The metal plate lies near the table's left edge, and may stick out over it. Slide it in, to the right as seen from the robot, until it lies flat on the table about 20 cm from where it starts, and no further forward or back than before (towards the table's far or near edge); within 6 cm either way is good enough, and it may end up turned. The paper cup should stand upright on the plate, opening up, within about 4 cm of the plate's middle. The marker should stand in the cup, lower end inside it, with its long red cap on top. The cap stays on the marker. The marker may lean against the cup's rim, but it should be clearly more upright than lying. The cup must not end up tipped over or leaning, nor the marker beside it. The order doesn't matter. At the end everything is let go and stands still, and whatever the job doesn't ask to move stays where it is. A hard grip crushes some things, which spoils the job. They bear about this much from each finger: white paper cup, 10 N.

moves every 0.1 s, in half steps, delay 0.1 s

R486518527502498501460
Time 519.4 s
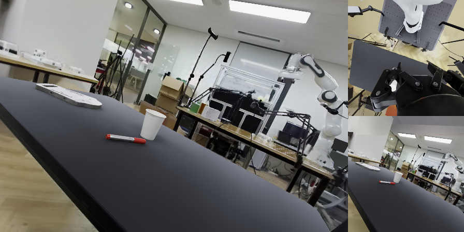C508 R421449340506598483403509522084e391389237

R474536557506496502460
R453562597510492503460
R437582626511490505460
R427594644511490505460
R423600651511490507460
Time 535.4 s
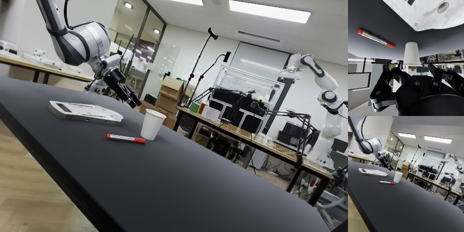C508 R475532427588548495505500600084e386428340

R495506503
hold
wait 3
R517514498
R535530499
R552544500
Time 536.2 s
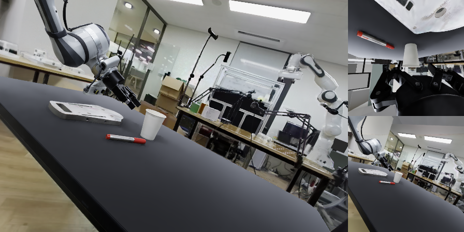C508 R476533428588548496505500600084e386431342

R562554500
R563552505
R558546508
R547538509
R541530509
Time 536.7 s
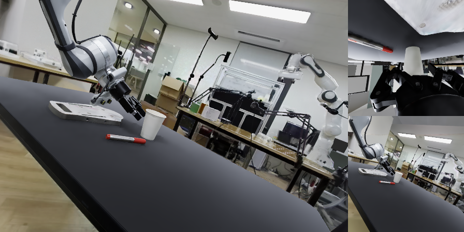C508 R486542427587549495506500600084e390436345

R537524508
R535520508
R536518506
R536516504
R533508501
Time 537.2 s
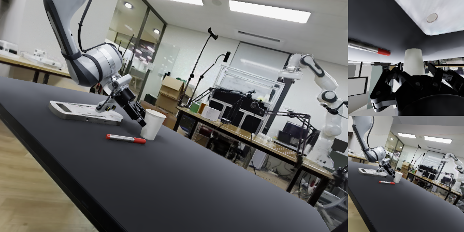C508 R492545427587549495506500600084e393440346

R532502498
R523498500
R516496502
R512496503
R511496505
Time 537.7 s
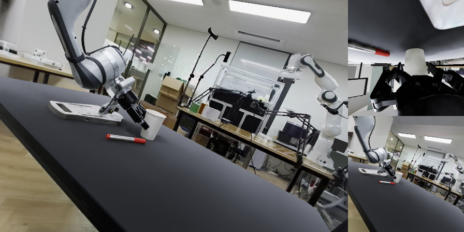C508 R494546426587549494507500600084e395440347

R509496505
R510496503
R508498502
R504500501
hold
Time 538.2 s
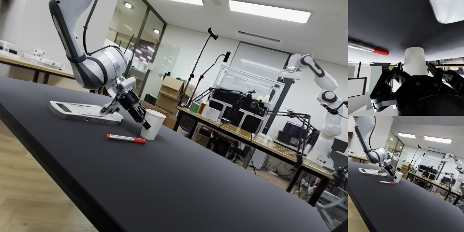C508 R496545426587549495505500600084e396440347

hold
hold
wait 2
R500500500500502500495
R500500500500502500495
R500500500500502500495
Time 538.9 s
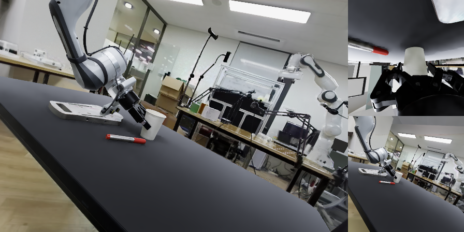C508 R496545427587548496505500600080e396441347

hold
hold
hold
hold
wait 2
R497502497
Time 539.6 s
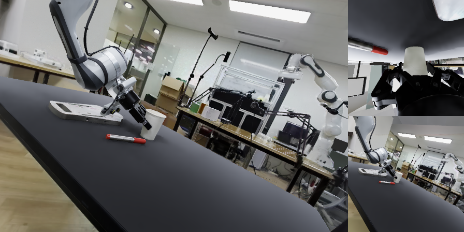C508 R496545427588548495505500600079e396441347

R497492497
R497480495
R497458495
R497438495
R495424495
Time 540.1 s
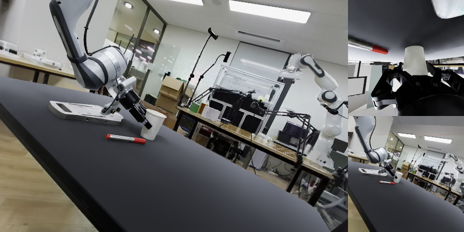C508 R497543427588547495506500600079e396439347

R493416494
R491430489
R488448482495498503500
R487468478495498503500
R488480476495496503500
